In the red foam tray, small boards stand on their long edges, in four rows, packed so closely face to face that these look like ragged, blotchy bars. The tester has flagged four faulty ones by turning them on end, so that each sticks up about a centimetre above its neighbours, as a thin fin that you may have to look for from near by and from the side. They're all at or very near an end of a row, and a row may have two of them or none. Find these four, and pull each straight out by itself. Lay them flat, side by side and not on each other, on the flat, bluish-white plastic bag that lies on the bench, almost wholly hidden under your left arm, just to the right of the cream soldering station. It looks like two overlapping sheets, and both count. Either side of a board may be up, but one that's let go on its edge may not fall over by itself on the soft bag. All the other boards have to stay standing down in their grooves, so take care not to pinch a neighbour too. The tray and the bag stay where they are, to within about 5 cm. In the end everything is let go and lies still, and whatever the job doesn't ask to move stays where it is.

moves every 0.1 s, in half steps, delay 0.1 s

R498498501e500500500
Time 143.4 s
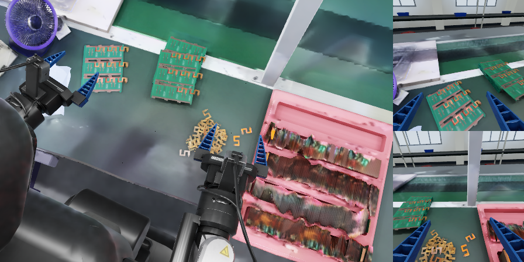C575 R525684298525525593597499474101e482639176 L428687343553526581584500446101e364642231

R496494505501498502500e503500500
R490488510504494502500e507500500
R485480513506490501500e510502500
R481474519507488502500e513502501
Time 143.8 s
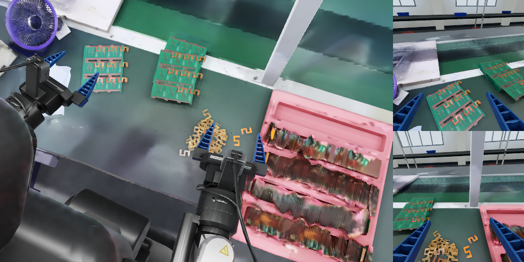C575 R523682299522524594597501477101e483639176 L428687343553526581584500446101e364642231

R477470522508486504500e516502501
R471466521509484506500e520502500
R467466522508482507500e523502501
R459466522506478508500e524502502
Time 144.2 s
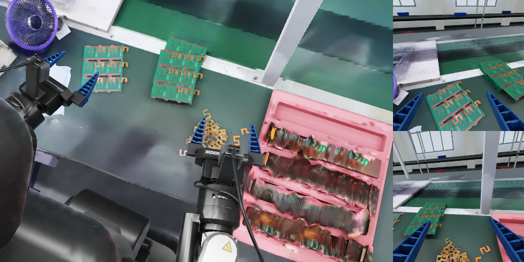C575 R517677303511520597599506487101e487640176 L428687343553526581584500446101e364642231

R454466522505476506500e527502503
R453468517502476506500e530500503
R448472513500474507500e531500502
R444476509499472508500e532500504
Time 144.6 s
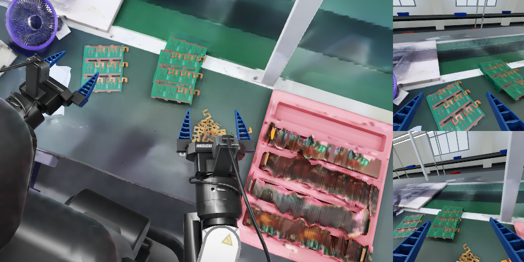C575 R508671306493518598599513504101e492640177 L428687343553526581584500446101e364642231

R445484503493472508500e534500505
R449490498490472507500e536500506
R452494493486474505500e538498507
R457502489481476504500e538498507
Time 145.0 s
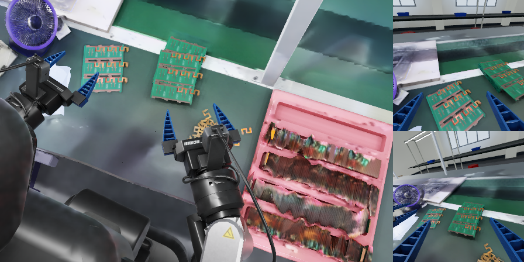C575 R497669306475521594596520521101e498640177 L428687343553526581584500446101e364642231

R464508484480478503500e539496509
R473516480476482501500e539494509
R482522476472486498500e539494509
R493522473470490497500e539492509
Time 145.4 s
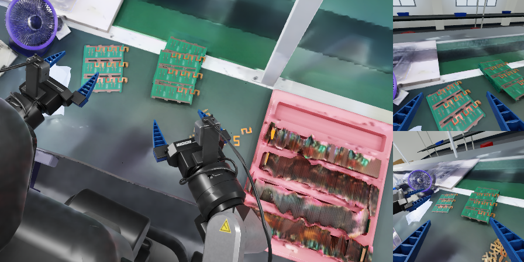C575 R489672302459538583590529531101e507639179 L428687343553526581584500446101e364642231

R504524472469494495500e540492510
R516526471470498492500e538490512
R527526473470504490500e538490512
R537524473469508488500e537490513
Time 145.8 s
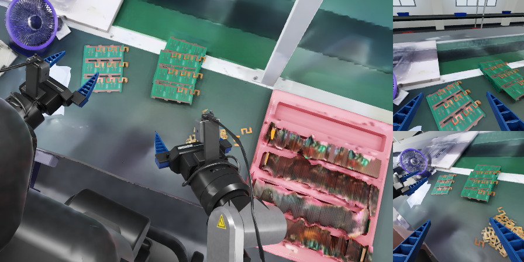C575 R491679295459558570591534525101e515637181 L428687343553526581584500446101e364642231

R545520474471512487500e535488514
R556514479475516486500e534488512
R562510479477520485500e534486512
R567504480478524484500e533486511
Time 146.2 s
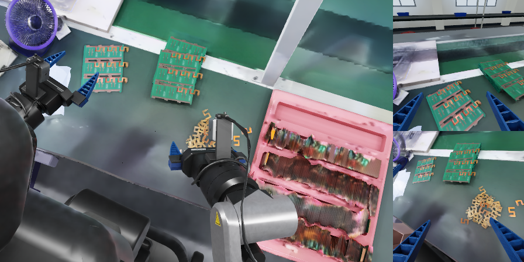C575 R501684289472576559595530507101e522635184 L428687343553526581584500446101e364642231

R568496485483526483500e531486512
R571492488487526482500e528486512
R569486489490526483500e527486510
R569482489493528483500e524486509
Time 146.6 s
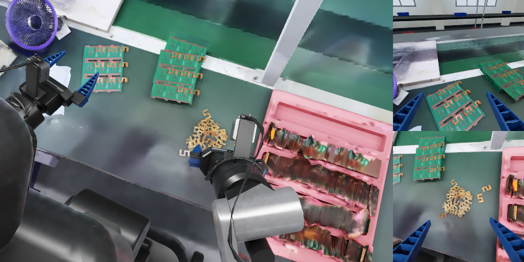C575 R516683285493585552597518484101e528632186 L428687343553526581584500446101e364642231

R566478492497528485500e522486509
R560476493498526487500e520486507
R555474494499524486500e520488510
R549474496501522487500e516490508
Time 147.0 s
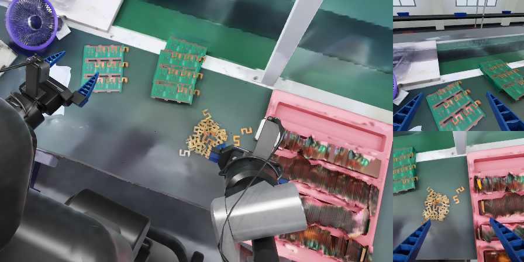C575 R530679283513587548593507463101e532629188 L428687343553526581584500446101e364642231

R540476498503520490500e513492508
R534478500503516490500e512492506
R528482497502512493500e509492506
R519486499502508496500e507494502
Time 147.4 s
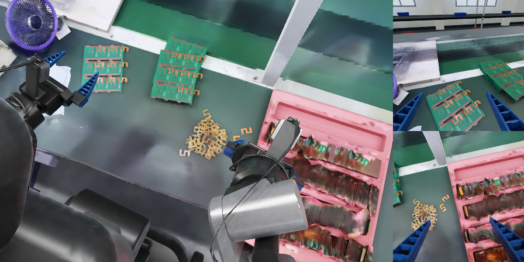C575 R538675282525585547587501451101e535628189 L428687343553526581584500446101e364642231

R512492499500506497500e504498502
R503496500e501500502
hold
hold
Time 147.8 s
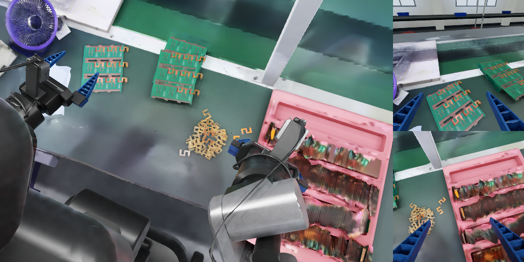C575 R540674282528584546585500448101e536627189 L428687343553526581584500446101e364642231

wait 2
R504518502498496501500
R508538504497492502500
R512560503491486504500
R512566503488482504500
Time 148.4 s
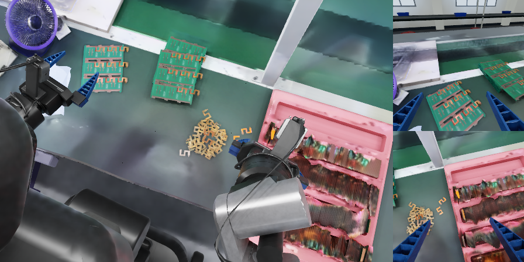C575 R541678283525585546588500452101e536626189 L428687343553526581584500446101e364642231

R511542502492490503500e524478509
R508534501492492503500e525476511
R510538503491488502500
R510536503494492502500
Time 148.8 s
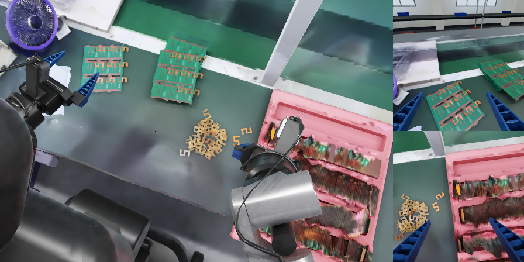C575 R543688284519588543592500460101e539623191 L428687343553526581584500446101e364642231

R507528502497494502500
R504524502497494502500
R506520501497494502500e512492509
R504516502497496502500e512490509
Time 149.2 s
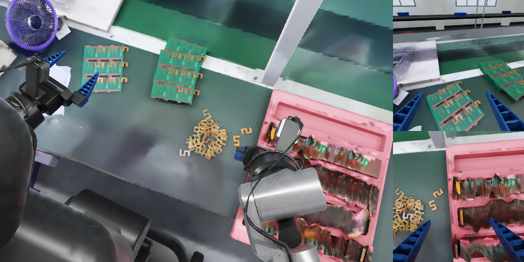C575 R544693285515590541594500465101e540623192 L428687343553526581584500446101e364642231

R504510499
R503510500
R503512500497498500500
R503512500
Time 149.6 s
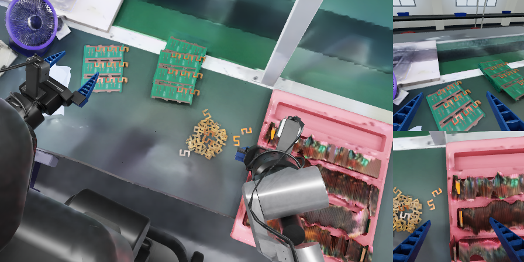C575 R544696285514590540594500466101e541622193 L428687343553526581584500446101e364642231

R502512503
R501510502
R501504502
R503502500
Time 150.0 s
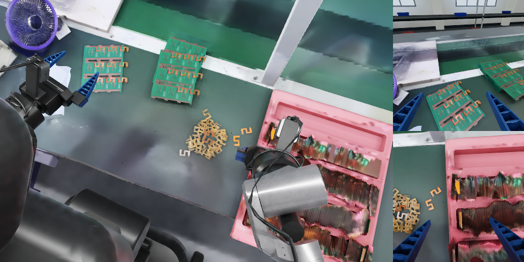C575 R545697285514591540594500467101e541623194 L428687343553526581584500446101e364642231

hold
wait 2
R499506498500500500460
R497510500500500500460
R496516498500500500460
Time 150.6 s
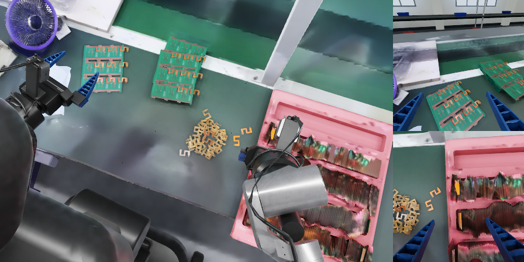C575 R545698285514591540594500467078e541624194 L428687343553526581584500446101e364642231

R499518498500500500460
R498518497500500500464
R499514498500500500480
R499514498498500501494
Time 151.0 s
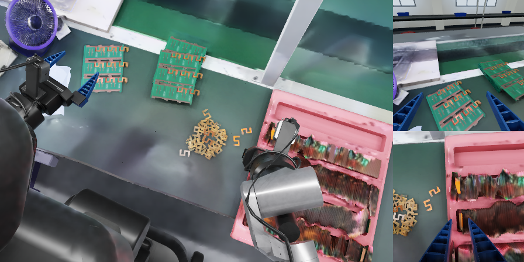C575 R544701285514590540594500467027e540625194 L428687343553526581584500446101e364642231

R500512497
R500510500
R500510500
R500508500
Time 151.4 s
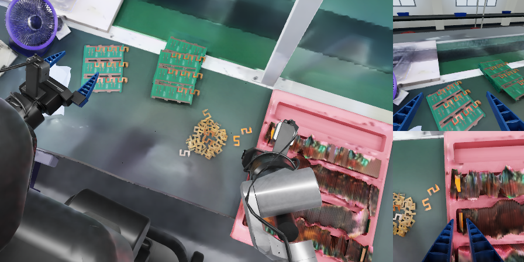C575 R544703285514591540594500467021e539626194 L428687343553526581584500446101e364642231

R498506501
R500504500500498500479
R500502500500498500479
R500500500500500500492
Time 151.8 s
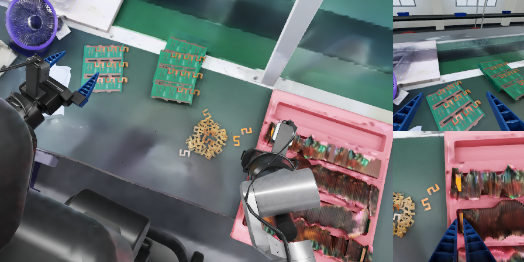C575 R544704285514591540595500468006e539626195 L428687343553526581584500446101e364642231

hold
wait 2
R500490500
R500480500
R501462502
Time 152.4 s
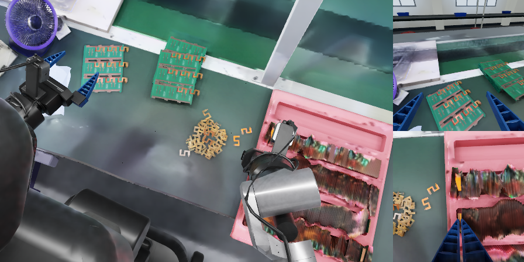C575 R544703285514591539595500468003e539625195 L428687343553526581584500446101e364642231

R501452502
R501440502
R501434502
R502438503
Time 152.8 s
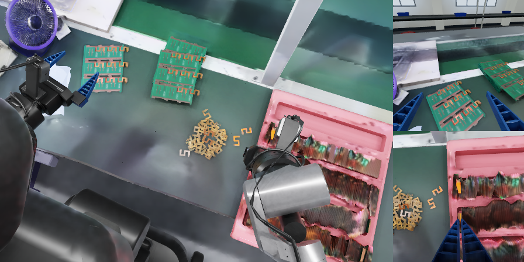C575 R544693284513591539594500467003e542621194 L428687343553526581584500446101e364642231

R502446503
R501468504
R501488504
Re504490499
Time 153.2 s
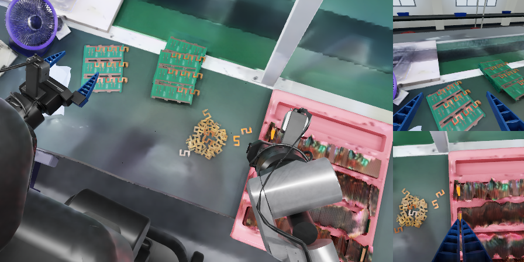C575 R544685285514591540595500467003e545617194 L428687343553526581584500446101e364642231

Re504490499
hold
hold
hold
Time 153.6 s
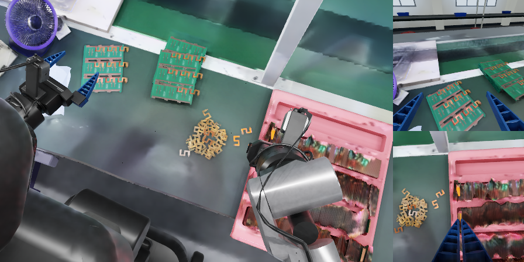C575 R544685285514591540595500467003e546617194 L428687343553526581584500446101e364642232

hold
L513494501502502499500e496502505
L544476500506510495500e491506522
L589450497512522493500e484512542
L625428485516532491500e476516562
L648412466520540490500e472514580
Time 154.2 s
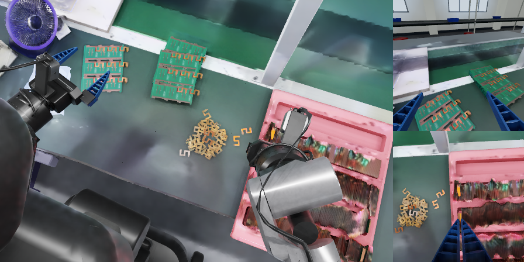C575 R544685285514591540595500468003e546616194 L440681342561520576578500437101e362643238

L653408442523544491500e471512596
L646414418521548492500e472506605
L628430397519550496500e472496615
L602448385520548503500e475486618
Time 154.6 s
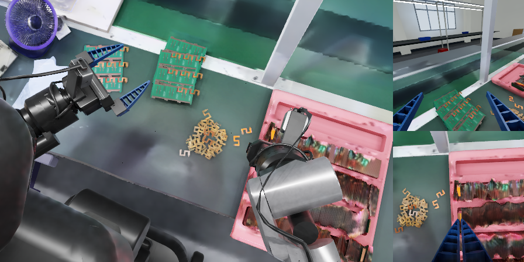C575 R544685285514591540595500468003e546616195 L470663328583505555555507417101e356644257

L572470382516544508500e480476611
L544490391514540512500e485470601
L519508407512536513500e486462592
L500518426512528513500e488460581
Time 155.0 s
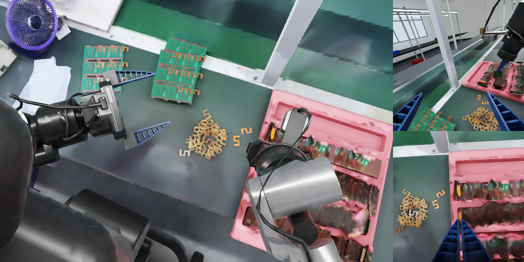C575 R544685285514591540595500468003e546616195 L483659306596506529527520406101e351640279

L490522445511520515500e491462566
L487518462507516512500e493470548
L490510480506510508500e496480528
L495504494e498492511
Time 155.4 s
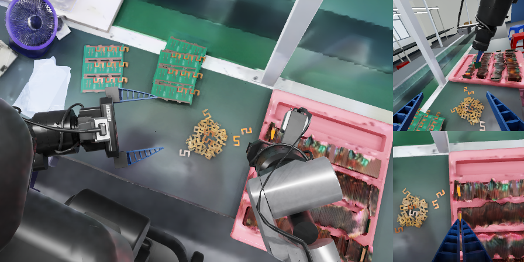C575 R544685285514591540595500468003e546616195 L481663296598514516512527405101e349633291

hold
hold
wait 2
R496502498500500503499e499502498
R482508499499496508499e494508499
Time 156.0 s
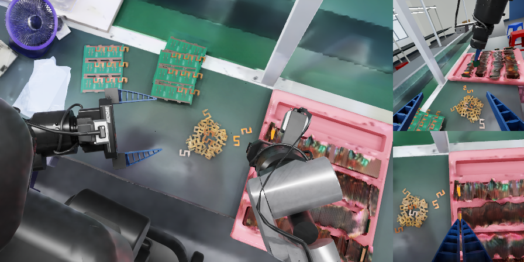C575 R544685285513591540595500468003e546617195 L481663296598515515510529405101e349632292

R464512499497492517499e491516502
R444516499496488525499e488522504
R430512502497484530499e484528505
R417504509500480537499e480534507
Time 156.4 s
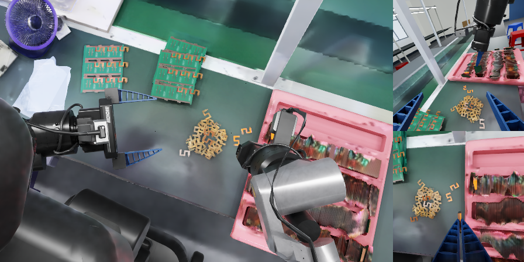C575 R534687285497592538596514476003e544620195 L481663296598515515510529405101e349632292

R407492516506478542499e477536509
R404478521510478545499e474536509
R403462524516478545499e473536510
R410446529522480546499e473534510
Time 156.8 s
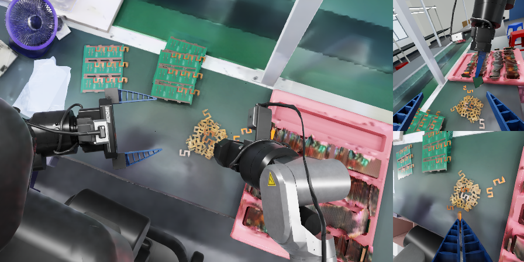C575 R513684288461584539590544495002e539627197 L481663296598515515510529405101e349632292

R420438529525482544499e473532510
R432432530528484539499e473530510
R447430526529488536499e475526511
R462438523524492529499e480520510
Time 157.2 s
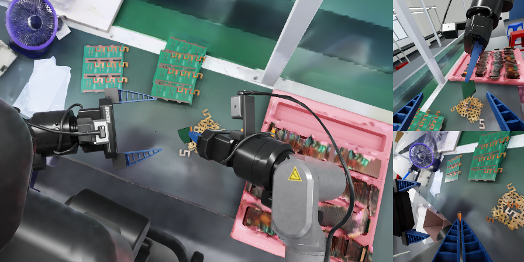C575 R496670293433558545571568518002e534633199 L481663296598515515510529405101e349632292

R477454517518496521499e486514508
R488472511512498513499e491510504
R499490506504500505499e497504502
hold
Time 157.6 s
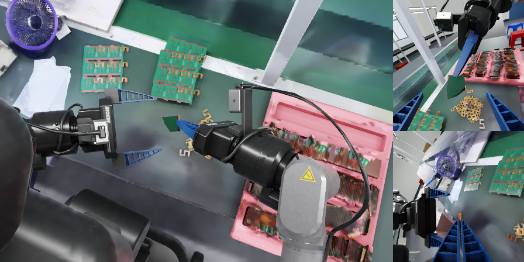C575 R491662296424543548560574529002e531636200 L481663296598515515510529405101e349632292

hold
hold
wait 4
L513502501500500500481
L522504503500500500481
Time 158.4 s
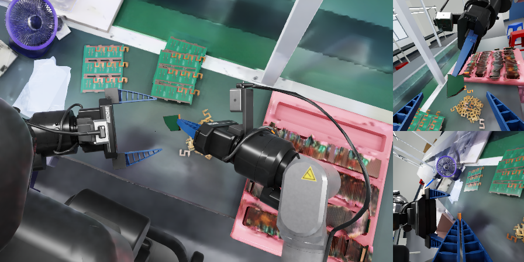C575 R491661297424543549560575528002e531636200 L481663296598515515510529405098e350632292

L518504504500500500489
Re518482494 L515506504500498500480
Re521478492 L517506503500498500481
R499504496 L516504501498500501489
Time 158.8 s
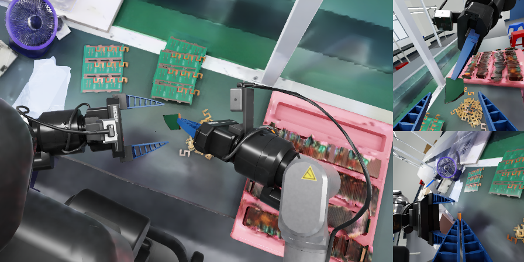C575 R491661297424543549560575528002e533635200 L485664296598515515511528405070e353634294

L512504503
L508502501
L508504501500500500481
Re515484497 L510504500500500500481
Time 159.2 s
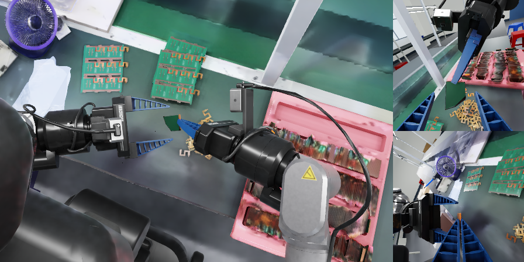C575 R491662297424543549561574528002e534634199 L487664296598515515511528405060e356634296

Re515486497 L511504502500500500490
L510504503
L506502501500500500460
L503502500500500500460
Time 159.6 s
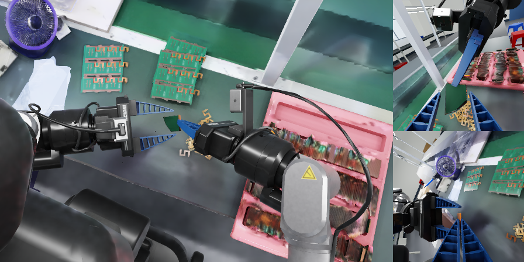C575 R491662296424543549560574528002e535632199 L489664297598515515510528404040e357635296

L500502503500498500466
L500502503500498500466
L501500504500498500466
R500500500500500500519 L501500504
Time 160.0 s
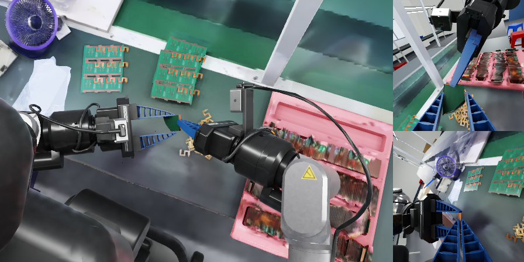C575 R491662296424543549560574528002e535632199 L489665296598515515510528404035e357635296

R500500500500500500519
R500500500500500500513
hold
hold
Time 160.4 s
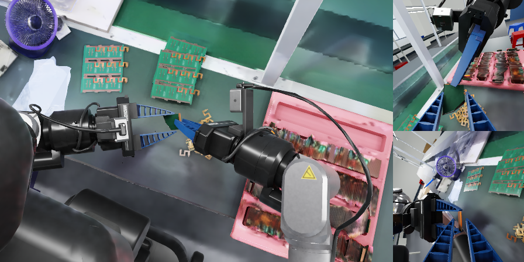C575 R491662296424543549560575528020e535632199 L489664297598515515511528405035e357635296

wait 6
L487514517495494504490e493496498
L450548567477472512490e472486493
L389596623454444522490e448472486
L323630654441422528490e430456479
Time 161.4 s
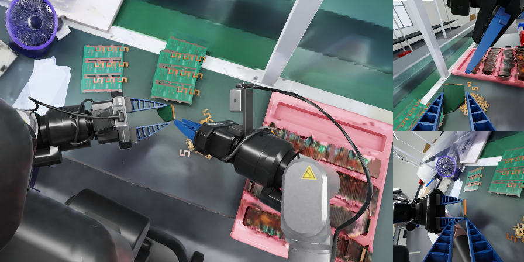C575 R491662296424543549560574528020e535632199 L482671306593523527524516404035e354633295

L259648655439406532490e424444474
L214640631445398533490e425436473
L195616592453398534490e435432476
L211580553465408530490e447434482
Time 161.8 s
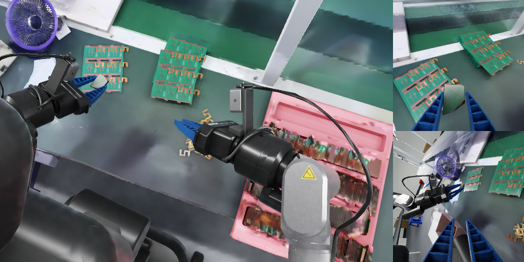C575 R491662296424543549560574528020e535632199 L430700336551560562581492442035e340622291

L266544523479428525490e462444486
L356518506490458517490e478466491
L447504502496484505490e490486497
L490500500
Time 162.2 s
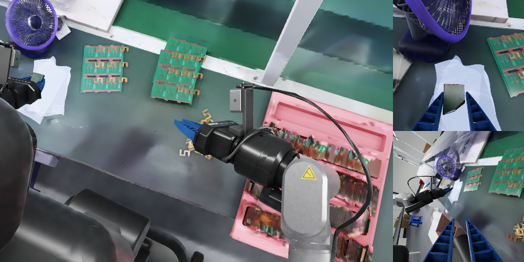C575 R491662296424543549560574528020e535632199 L390709341511574566599500483035e332613288

hold
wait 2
L498508501
L500520500
L500526500
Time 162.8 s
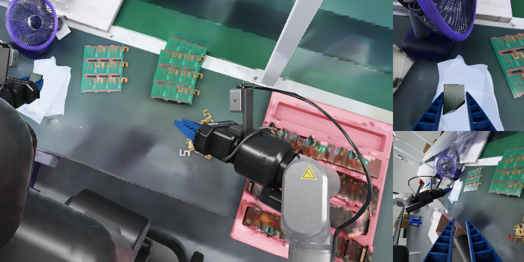C575 R491662296424543549560574528020e535632199 L389710341511574566599500484035e332613288

L502526499
L500520500
L503516500
L503508500500502500514
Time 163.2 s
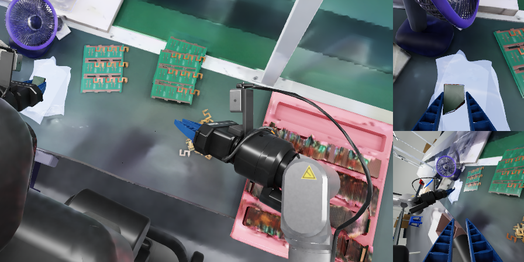C575 R491662296424543549560574528020e535632199 L389715341511574566599500484035e334616287

L503502500500502500512
L501500502500500500509
hold
hold
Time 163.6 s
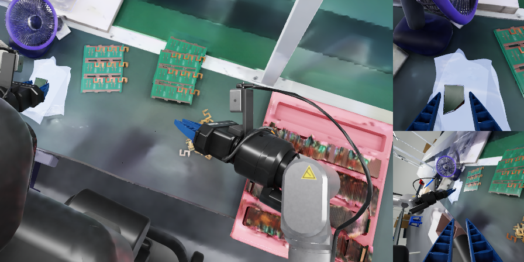C575 R491662296424543549560574528020e535632199 L389716341511574566599500484045e334617287

hold
L500488500
L500474500
L503466500500500500510
L501466502500500500510
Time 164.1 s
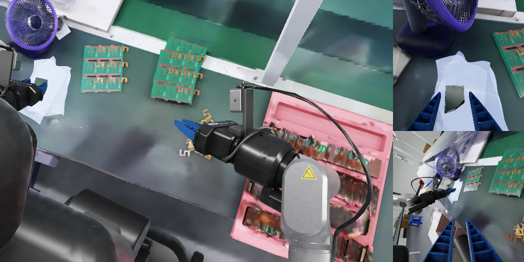C575 R491662296424543549560574528020e535632199 L389713341511575566599500484047e333615287

L500480500502500499506
L500494500
hold
hold
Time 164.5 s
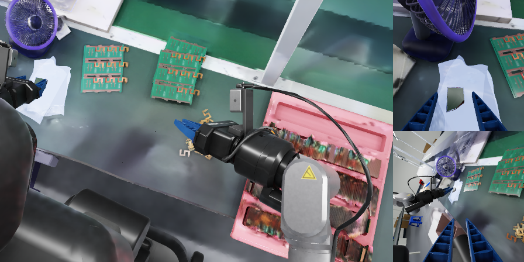C575 R491662296424543549560574528020e535632199 L389709341511574566599500484055e332612288

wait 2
R503504500499500498500e501500502
R508520501495502494500e502500503
R518540501489504485500e503500508
R528556502483506480500e505500511
R538568502479508475500e507498512
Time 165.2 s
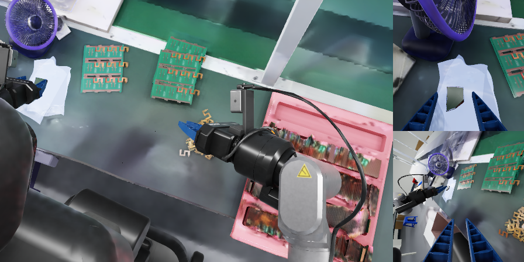C575 R494667297429551548566571523020e536632200 L389709341511574566599500484055e332613288

R551576502479512471500e508498514
R563578501478514467500e508496514
R574578503478518464500e509496516
R585570505480520463500e509496518
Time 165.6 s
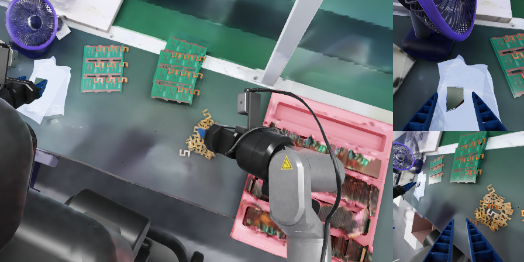C575 R506684297448573544583556505020e537631202 L389709341511574566599500484055e332613288

R594560506483520460500e509496518
R599550507486522461500e509496518
R599538507490522463500e507496517
R598524508493522463500e506496515
